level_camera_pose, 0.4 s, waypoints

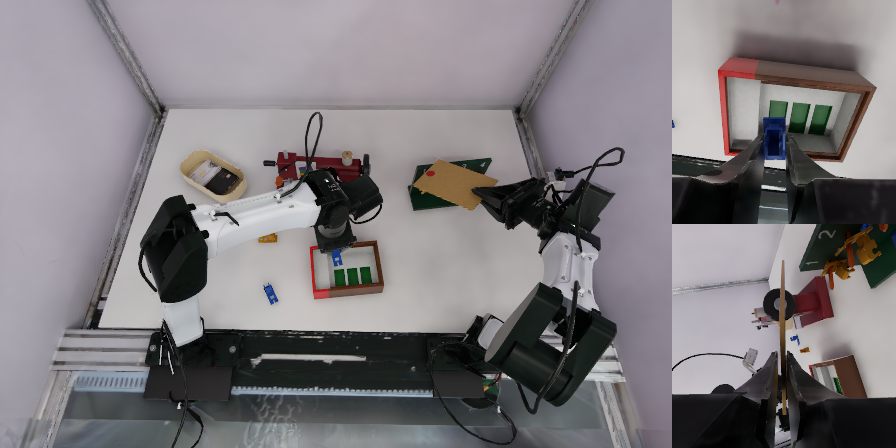R 301 664 435, -50 31 81, 23 95 -22, 3. L -14 759 359, -4 95 31, 98 -3 22, 14. Camera 874, -1 88 48, 100 1 0
R575666359450531581523595478003 L497690340496595531598497522014

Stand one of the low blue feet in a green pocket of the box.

R575666359451531581523595478000 L512696338496595530599501510000
